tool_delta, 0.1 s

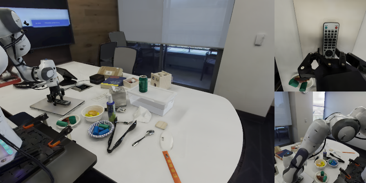R -631 588 1037, 0 100 -1, 36 1 93, 68. Camera 614, -1 43 90, 100 2 0

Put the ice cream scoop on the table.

R499501497499500500500
